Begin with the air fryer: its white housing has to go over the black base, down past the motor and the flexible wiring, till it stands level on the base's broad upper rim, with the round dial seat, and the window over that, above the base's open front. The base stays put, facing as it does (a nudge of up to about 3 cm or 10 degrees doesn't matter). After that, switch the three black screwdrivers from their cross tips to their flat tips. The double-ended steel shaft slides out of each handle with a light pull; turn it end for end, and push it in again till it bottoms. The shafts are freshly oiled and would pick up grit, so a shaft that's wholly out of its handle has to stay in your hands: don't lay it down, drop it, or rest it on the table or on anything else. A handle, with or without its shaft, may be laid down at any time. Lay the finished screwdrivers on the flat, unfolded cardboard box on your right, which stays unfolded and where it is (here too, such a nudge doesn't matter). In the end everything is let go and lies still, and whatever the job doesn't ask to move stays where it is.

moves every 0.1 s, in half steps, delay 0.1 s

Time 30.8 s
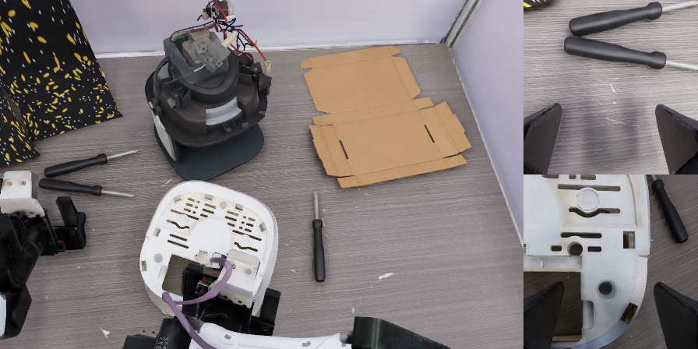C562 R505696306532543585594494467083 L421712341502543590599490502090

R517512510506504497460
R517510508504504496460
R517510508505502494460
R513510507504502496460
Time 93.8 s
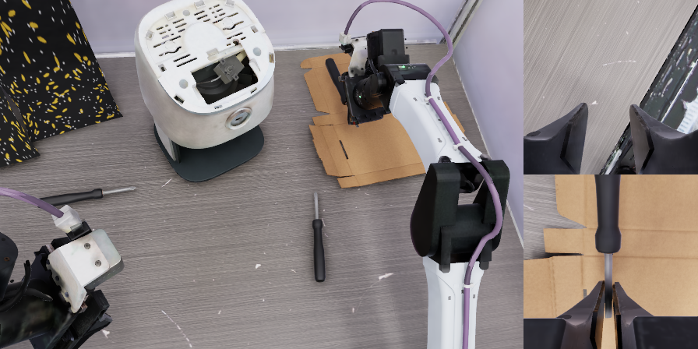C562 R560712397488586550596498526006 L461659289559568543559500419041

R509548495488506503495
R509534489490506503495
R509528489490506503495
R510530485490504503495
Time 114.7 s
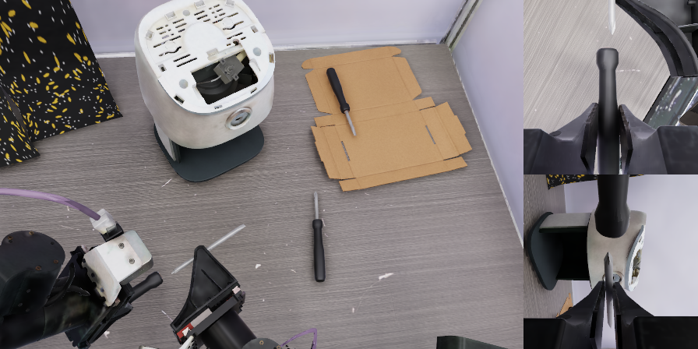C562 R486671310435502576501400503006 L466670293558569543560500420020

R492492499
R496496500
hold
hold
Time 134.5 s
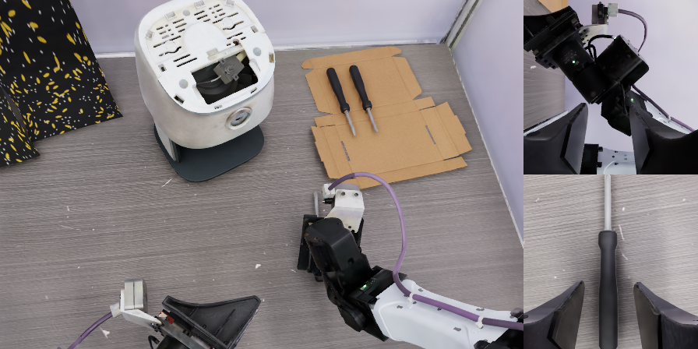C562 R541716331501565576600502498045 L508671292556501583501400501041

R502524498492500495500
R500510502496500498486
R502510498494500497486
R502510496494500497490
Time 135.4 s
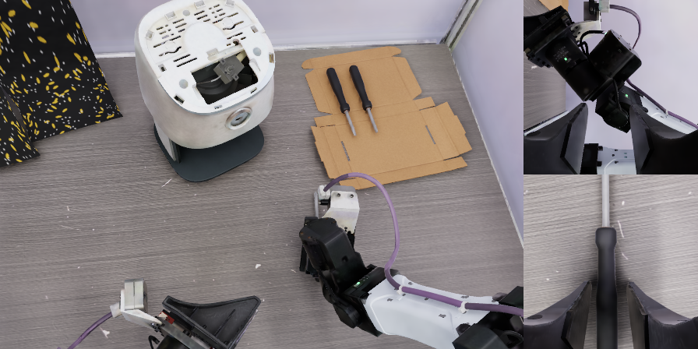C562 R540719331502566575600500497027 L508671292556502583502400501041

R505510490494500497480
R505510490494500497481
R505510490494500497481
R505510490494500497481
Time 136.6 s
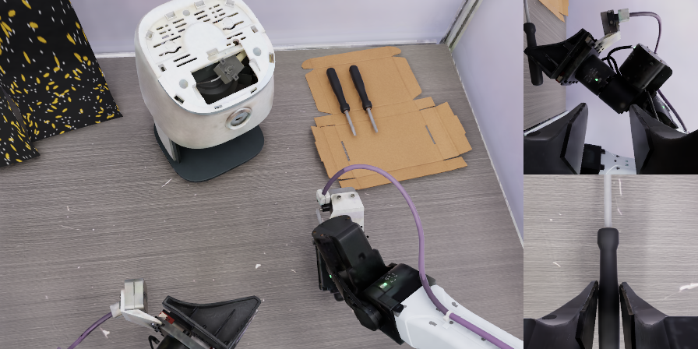C562 R542706317492577563598494520019 L508671292556502583502400501041

R440356383504384517490
R442356389508390519490
R447370414512408517490 L513498509500504500500
R451382432514424520490 L524496519502506500500
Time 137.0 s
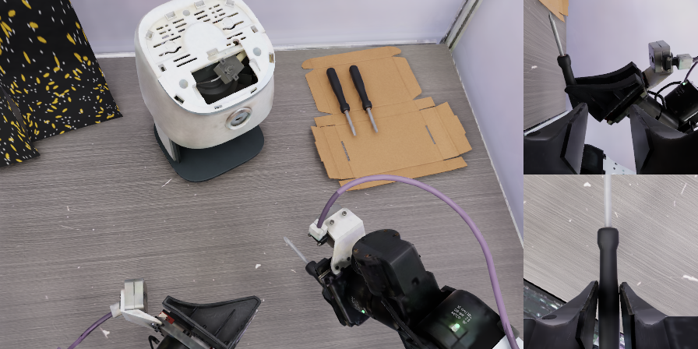C562 R536687301459577549577500564019 L508672292556502583502400501041

R460404463516448518490 L534496536
R464420484518466518490 L543484549502504496500
R470436499520478518490 L541466547503502490500
R471446507520486518490 L534458540503500488500
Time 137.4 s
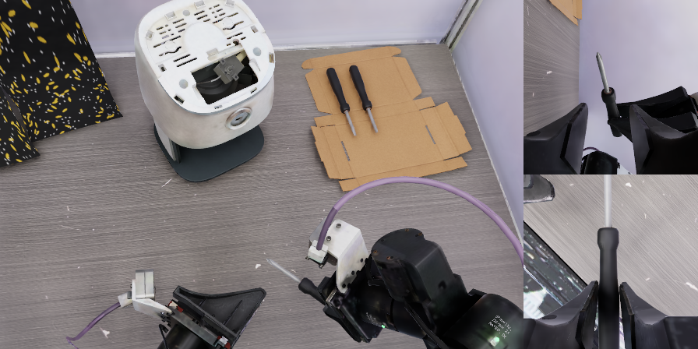C562 R533677293447576538561502579019 L510677297555507583508400503041

R473450511520488518490 L524460523505502489500
R472450513520490518490 L517464514505502489500
R472450515520490518490 L515468510503502490500
R472450515520492518490 L513464507505502489500
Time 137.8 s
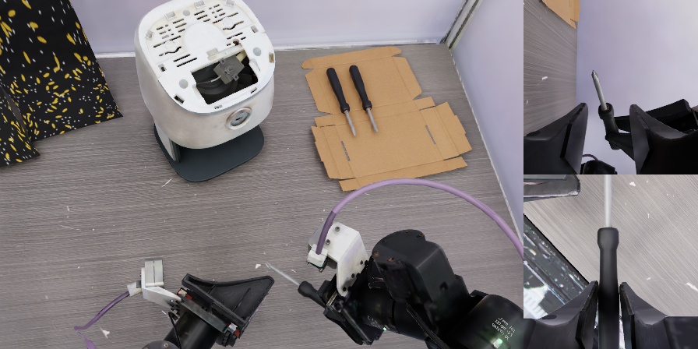C562 R533677292446576537559502581019 L513676300555506583507400503041

R474452515518494518490 L513462509505502489500
R476462516516496516490 L511462509505502489500
R482476516511498511490 L511466507505500490500
R489488513507498507490 L508476503503500492500
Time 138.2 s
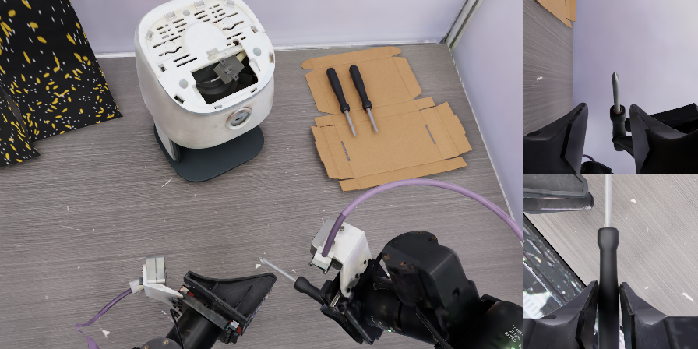C562 R531672293440570540557501583019 L514674301556504583505400502041

R493496509 L504488500
R497500506
R502504502
R504506500
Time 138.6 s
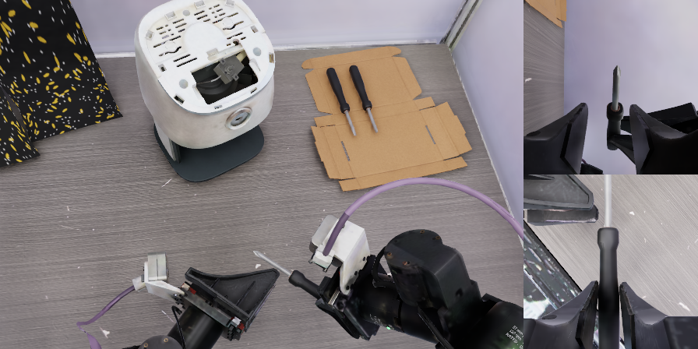C562 R529670294438567541555500583019 L514672302556502583502400501041

R504506500
R504506500
R502506498
R502506498
R502504498
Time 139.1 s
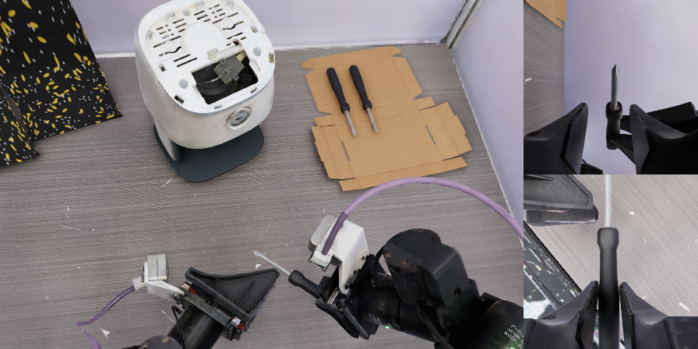C562 R529670294438567541555500583019 L514671302556502583502400501041

R502504498
R502504498
R502504498
R502504498
R502504498
R502504498
R502504498
R502504498
R502504498 L509500507500500502487
R502504498 L520498516500500502487
R502504498 L526496521500500502484
R502504498 L526496523500498502493
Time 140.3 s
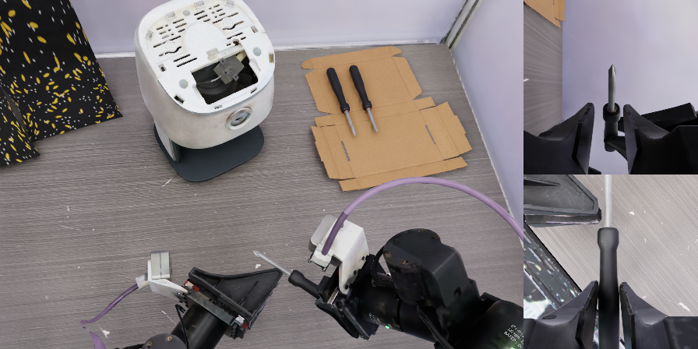C562 R529670294438567541555500583019 L516670303556501583501400501028

L514502516500500502495
L507504507
L502506504
L500506502
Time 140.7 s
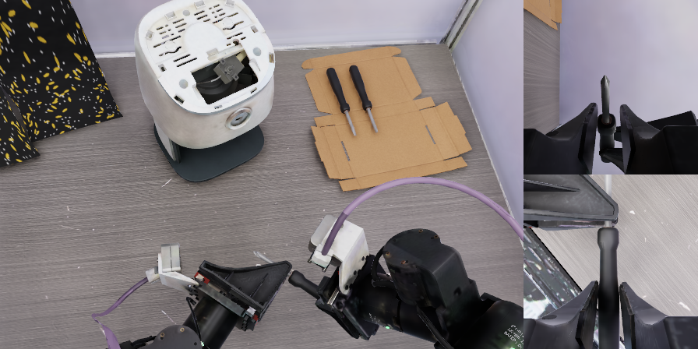C562 R529671294438567541555500583019 L519670305555501584501400500023

L500506502
L500506502
L500504502
L500504500
L500504500
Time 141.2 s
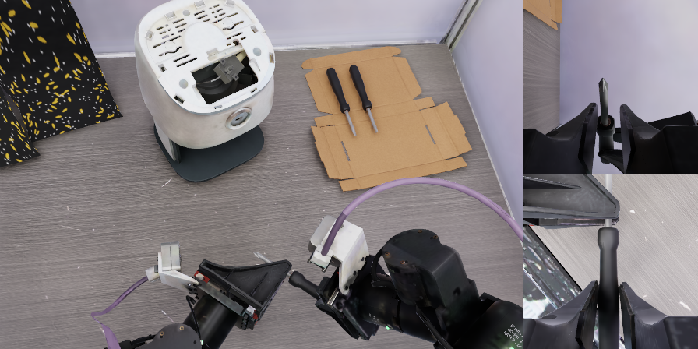C562 R529671294438567541555500583019 L519670305555501583501400500023

hold
L500502500498500502477
L500502500500500500477
L500500500500498500486
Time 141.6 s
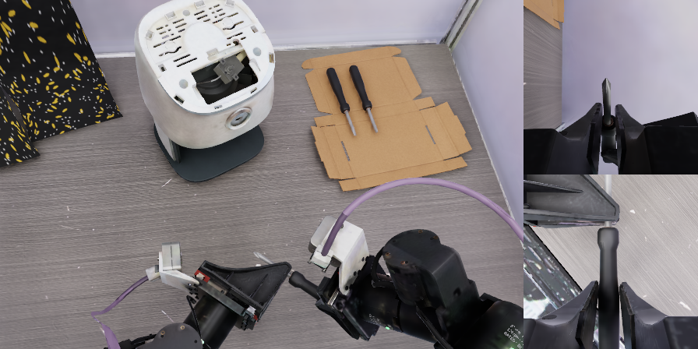C562 R529671294438567541555500583019 L519671305556502583502400501010

L498496500500498498494
L498496500500498498494
L498496500500498498494
R507506495496502496490 L491498509500494498494
R513512489493502493490 L482498516500490498494
R522522482489502489490 L473498527500484500494
R529530473486502484490 L462500536500478500494
R538538466482502482490 L453500545500474500494
R545544459478504480490 L444502552500470500494
R552546451476502477490 L435502559500468500494
R556548446474502477490 L427502560500470500494
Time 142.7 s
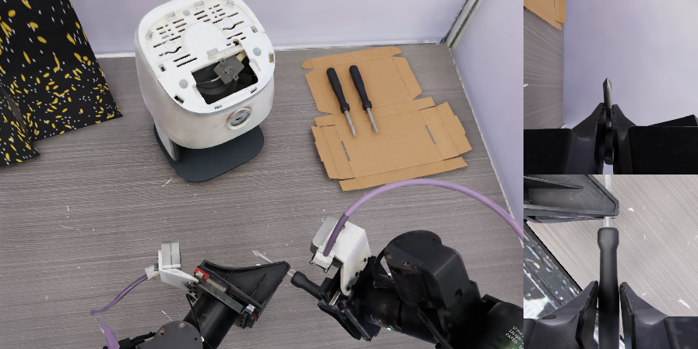C562 R531671294439568542556500583019 L518671306555502583503400501006

R552542447476500481490 L423500558500472500494
R548538445478498483490 L420500554500476498494
R537530454481498488490 L429494541500480498494
R522518466489496495490 L447488526500486496494
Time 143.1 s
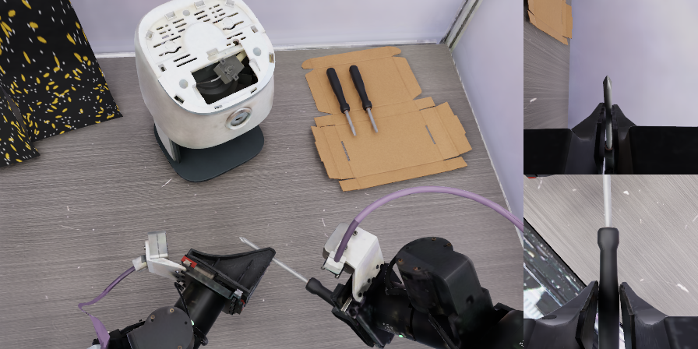C562 R536673291444572541559499581019 L512673313549504587504400502006

R508508481492496499490 L473486505503496494494
R503504492 L485496494
R501504494 L487504493
R499504494 L487504495
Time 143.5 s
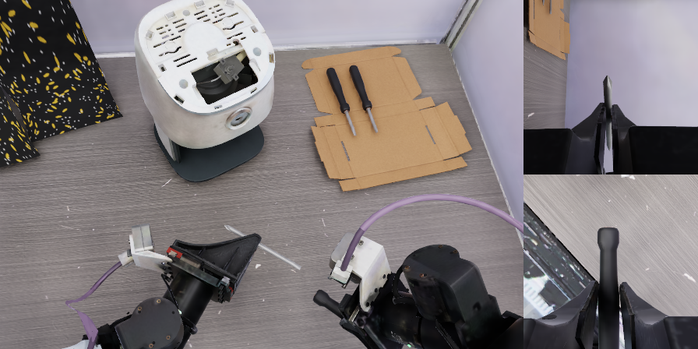C562 R538674288444573539558501581019 L508671315545502589503400501006

R499504494 L489500495
R499504494 L490498495
R499504494 L494490497
R500502496 L496488500
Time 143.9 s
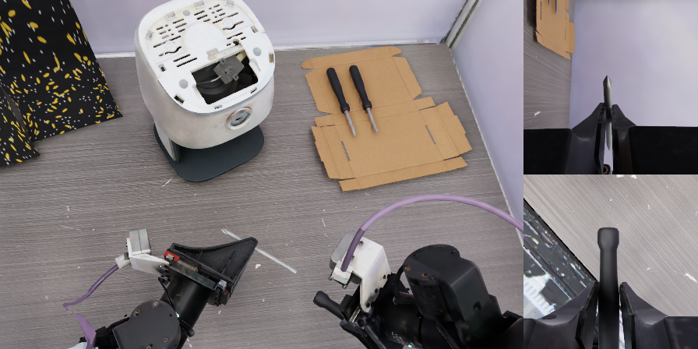C562 R538674288444574538558502582019 L507672315545504589504400502006

L498490500
L498496500
hold
hold
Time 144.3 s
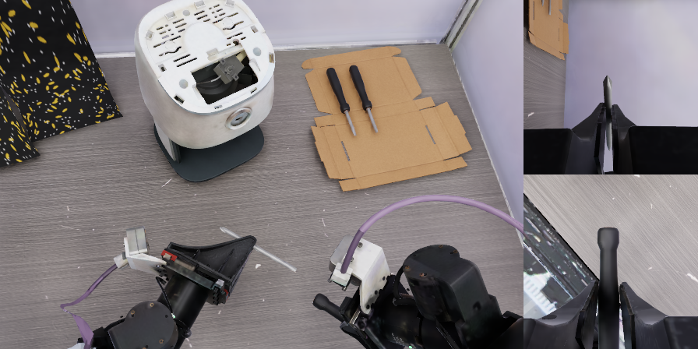C562 R538675287444574537557502582019 L506671315545501589501400501006

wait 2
R495496506504500500490 L502512500514500534494
R491492511504502502490 L502520498529502568494
R482488518508502505490 L502522498551504608494
R473482527511502509490 L500520496566504636494
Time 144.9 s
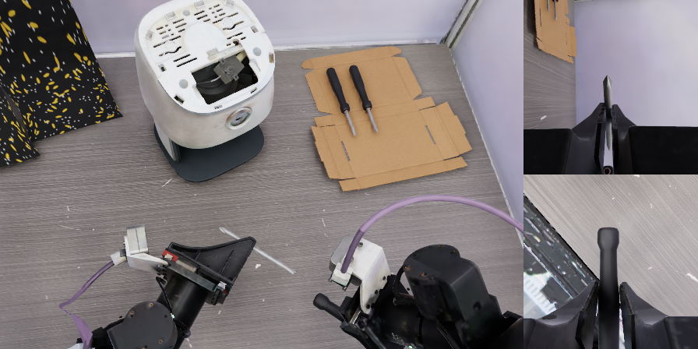C562 R538675288444574537557502582019 L506672315545502589516401494006

R464476532513500509490 L504512496573506647494
R460474536513500511490 L506504497576508649494
R460474532511500509490 L510492497579508647494
R464472532513502511490 L508486499579506645494
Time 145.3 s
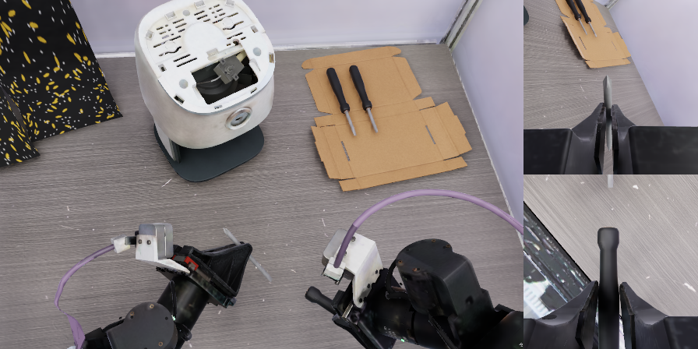C562 R535674290442572538556502583019 L504674314547502588568436465006

R467470527513502511490 L508478501583504644494
R471470525511502509490 L508472501583502642494
R478470520511502509490 L508470501588502638494
R480474516509502507490 L512474499590500638494
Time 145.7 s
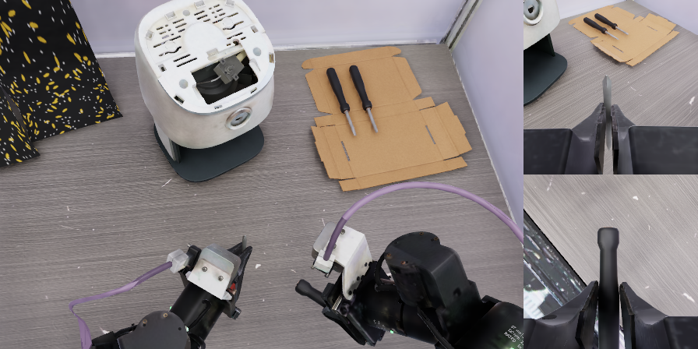C562 R532674292440571538555502584019 L505671313552500586585505448006

R484472514509504507490 L514482498590500638494
R485472512509504507490 L519482496590500637494
R487474513507504507490 L521478494588502630494
R487474513507504507490 L523474492589502622494
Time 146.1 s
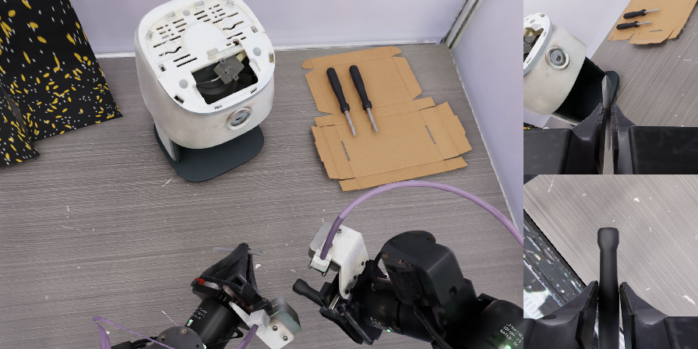C562 R531674293440571537554502584019 L506671312556501583556573461006

R489474513507502507490 L523478492577502605494
R491478511508502505490 L523484492565502590494
R495486508 L517488494544500559494
R498496502 L515494496526500535494
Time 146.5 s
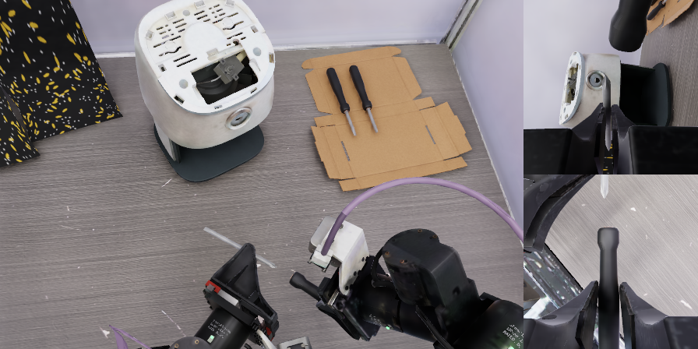C562 R530671294439568540555501583019 L508669311558502581510599491006

L513496495514500518494
L511500495507500509494
L511500495504500504494
L511502495
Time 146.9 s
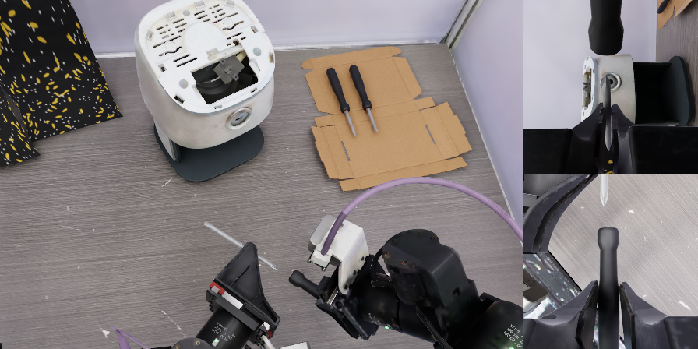C562 R529671294439567541556500583019 L509668311558501581499600499006

L511502495
L511502495
L510502497
L506500501
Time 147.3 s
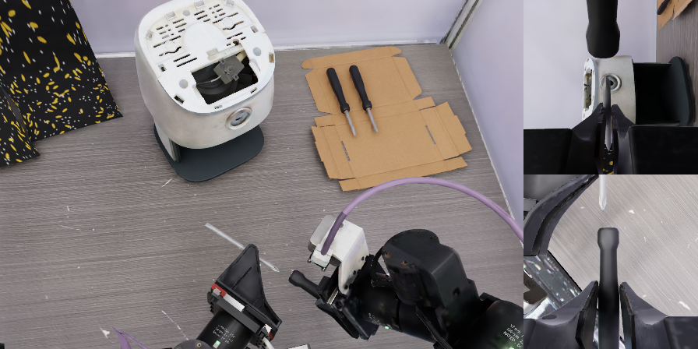C562 R529671294439567541556500583019 L509669310559502581498600499006

L504494502
L504490502
L504490502
L502494500
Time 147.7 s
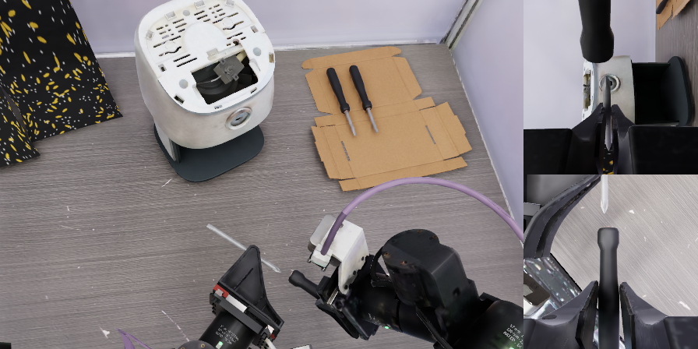C562 R529671294439567541556500583019 L510669310558502581498600500006

hold
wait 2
L506502499500500502494
L512500497502502504494
L515500496
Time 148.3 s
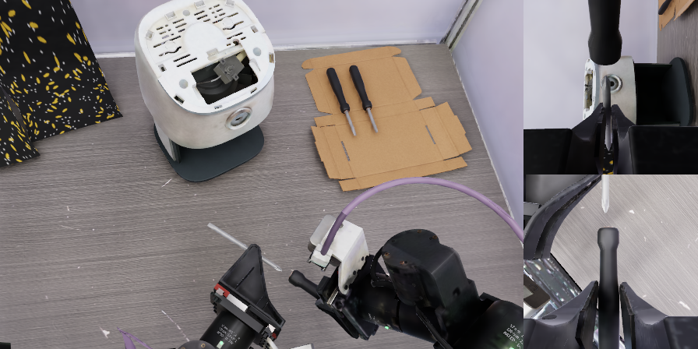C562 R529671294439567541556500583019 L510668310558501581499600500006

L515502496
L510504497
L506504499
L502504500
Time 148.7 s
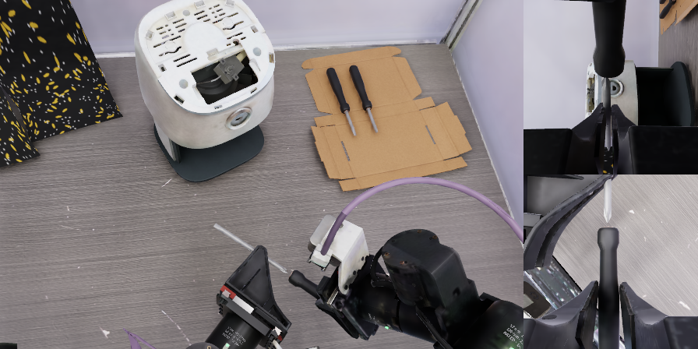C562 R529671294439567541556500583019 L512668309559500581499600501006

L500506500
L502506500
L502506500
L502506500
L500506500
L500504500
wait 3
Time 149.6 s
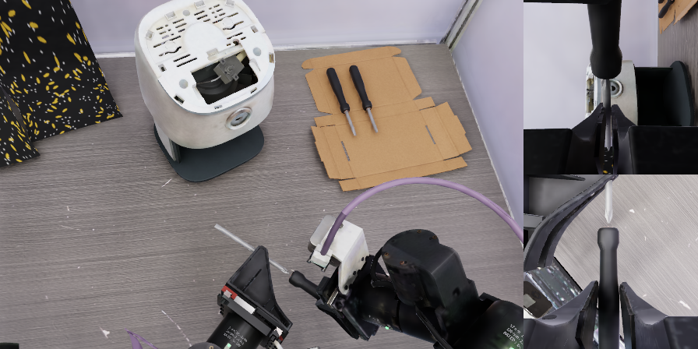C562 R529671294439568541556500583019 L513668309559501581497600501006

hold
hold
hold
hold
L500500500
hold
L500502498
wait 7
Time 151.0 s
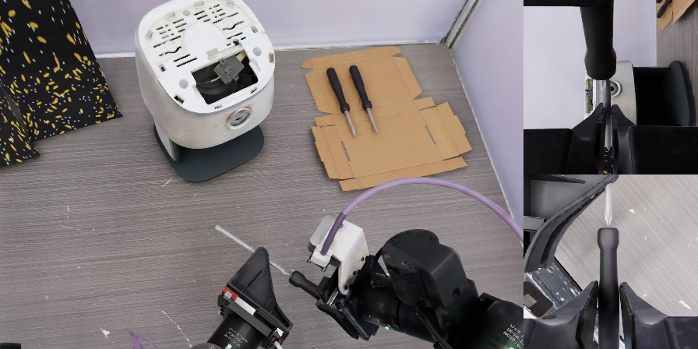C562 R529671294439568541556500583019 L513669309559502581496600500006

hold
hold
hold
hold
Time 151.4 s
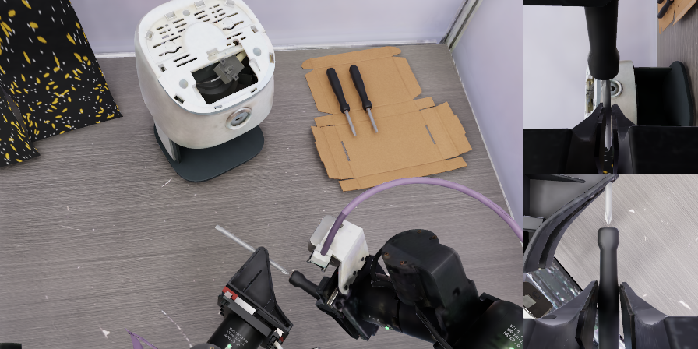C562 R529671294439568541556500583019 L513669309559501581497600501006

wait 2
L508502497500506500494
L517502492500514500494
L519502492500514500494
L517502492500514500494
L513502493500510502494
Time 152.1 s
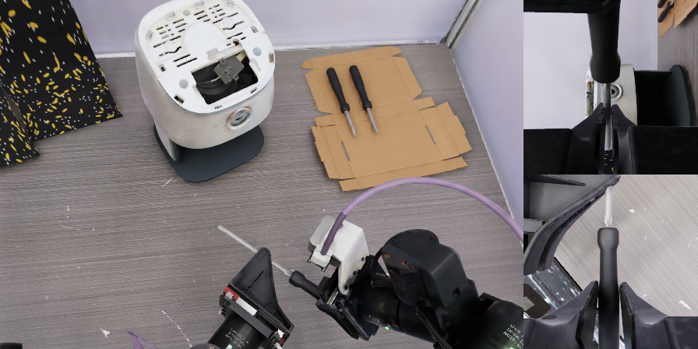C562 R529671294439568541556500583019 L514669309561501579498600501006

L509502495500508502494
L505502494500496502494
L503504494500484502494
R500498502 L518502486500490502494
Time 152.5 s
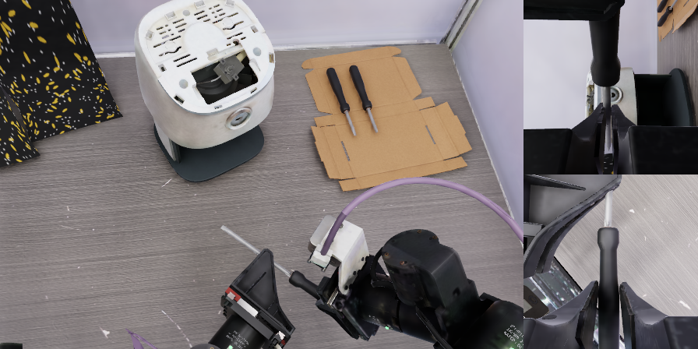C562 R529671294439568541556500583019 L515669308562501579498600501006

R497496506502500502490 L532500479500500500494
R489486513507500507490 L539496478500510500494
R482478520511500511490 L539494476500516500494
R482478520511500511490 L530494483500514500494
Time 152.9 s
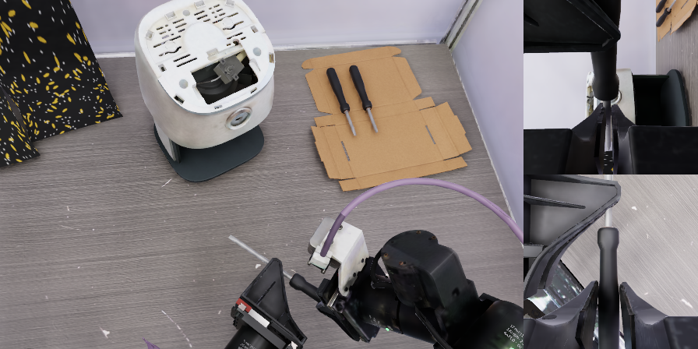C562 R530671293439568540555501583019 L518669305560501580498600501006

R484480518509500509490 L524496486500512502494
R484480518509500509490 L524496486500512502494
R486480521511500509490 L524496486500512502494
R486480521511500509490 L524496486500512502494
R486480521511500509490 L524496486500512502494
R486480519509500509490 L523496488500512502494
R486480519509500509490 L521496488500512500494
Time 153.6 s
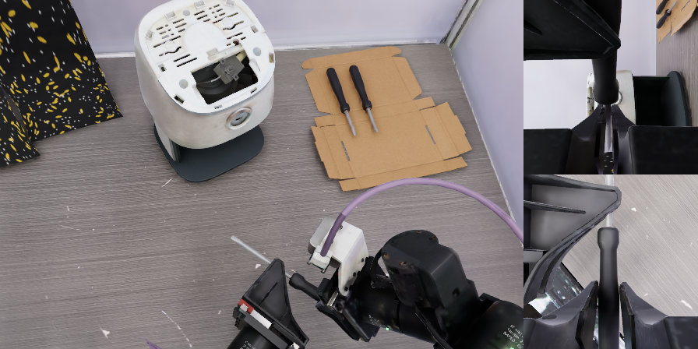C562 R529671294439568540555501583019 L518669305561501580497600501006

R484480516509500509490 L519498488500512500494
R484482516509500509490 L519498488500512500494
R484482516509500509490 L519498488500510500494
R493492509506500505490 L506498497500504500494
R502500502500500500490 L495500506500496500494
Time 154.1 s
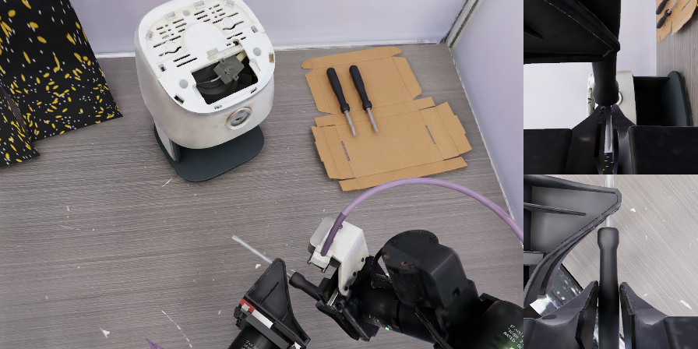C562 R529671294439568540555501583019 L519669305561501580497600501006

L493500505498498500524
L495500506498498500524
L495500506498498500522
R505508492 L491498505
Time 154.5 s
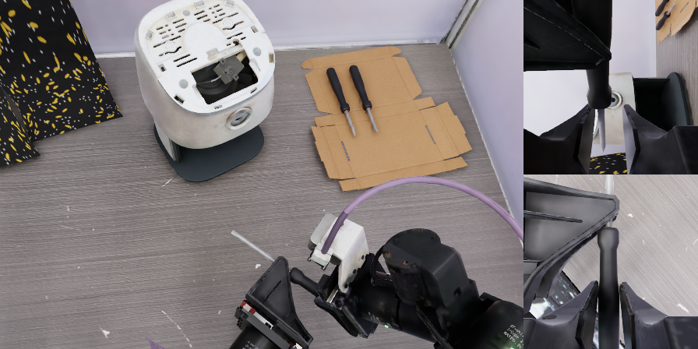C562 R529670295438566542556499583019 L519669305561501579496600501028

R505508490494500495490 L489500507
R505508490494500495490 L489502507
R505510490494500495490 L487502509498494498500
R507508491 L495500506500508498500
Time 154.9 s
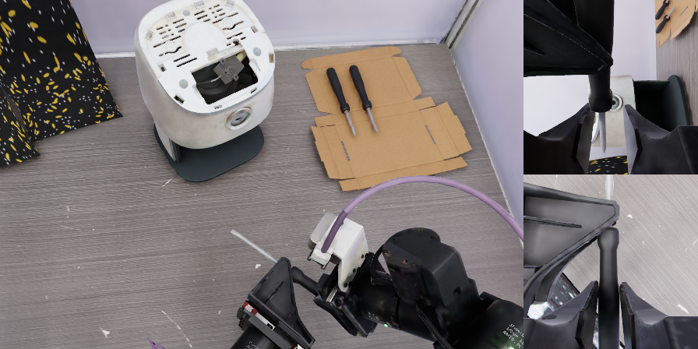C562 R529670295438566542556500583019 L520669304563502578496600501029

R507508491 L506498501500522496500
R507506493 L500502502498546498500
R507506493 L483504506498564498500
R505504494 L451502521498566498500
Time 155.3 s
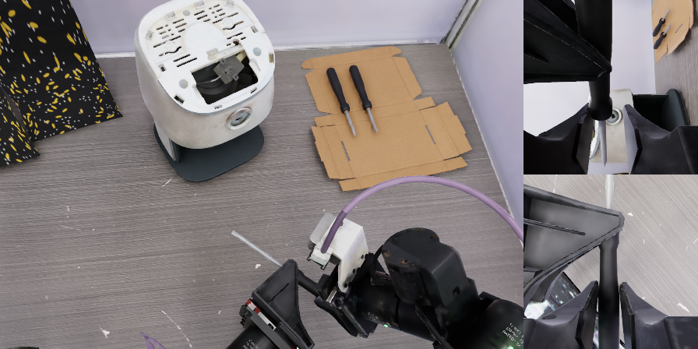C562 R529670295438567542556500583019 L522670304572503569496600501029

R502502496 L439500528498566498500
L438496530498544498500
L442496530498524498500
L467504510498512500500
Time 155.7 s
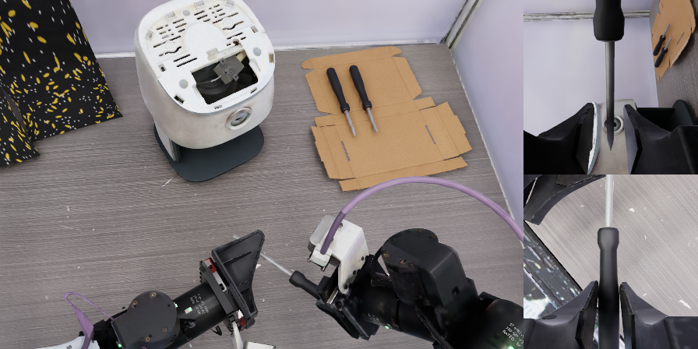C562 R530671294439568541556500583019 L512668313585502553497600501029

L482514498498508502500
L489520495496504504500
L486520498
L484518502
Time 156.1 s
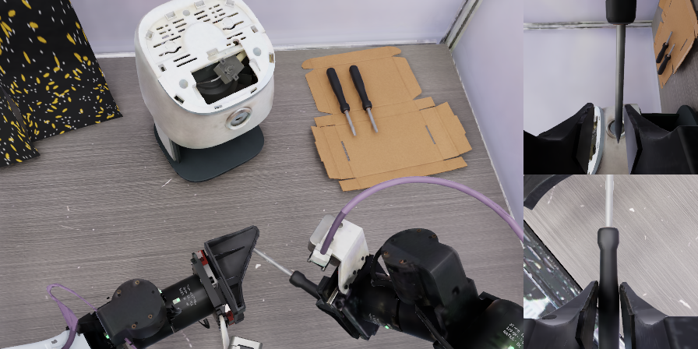C562 R530671294439568541556500583019 L510666314588500547499600501029

L481516504
L483512504
L490504503
L496498502
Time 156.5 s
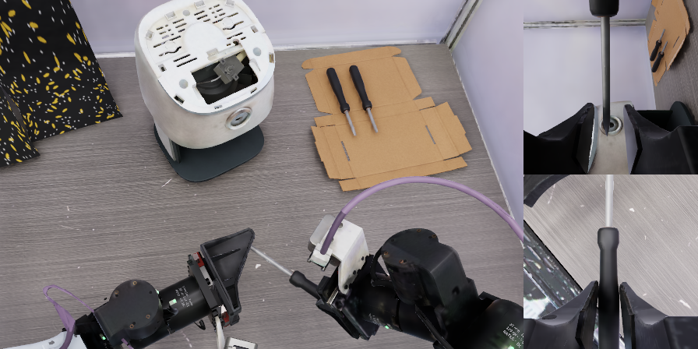C562 R530671294439568541556500583019 L508669314588503548497600499029

L498496502
L498496502
L498496502
L500498502
hold
L500498502502498498470
L500498502502500498470
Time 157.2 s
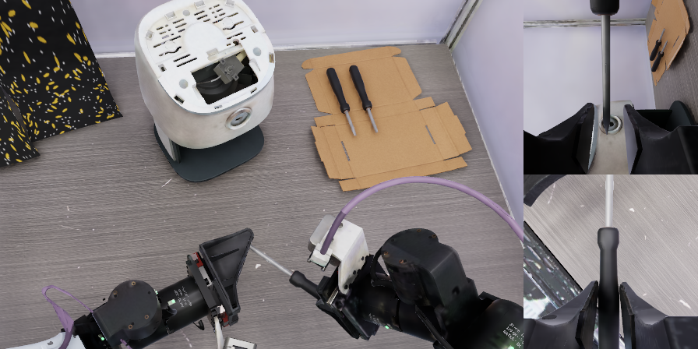C562 R530671294439568541556500583019 L508669314588503548497600499029

L500500502500500498481
L500500500500500500494
L500500502500500500494
L500502502500500500494
R493492505504498504490 L509502491500506500494
R487484513507498509490 L518500482500512500494
R478476518511498511490 L527500471500518500494
R471466523516496516490 L536500462500524500494
R465460528518496518490 L543500454500528500494
R460452536522496522490 L550500445500534500494
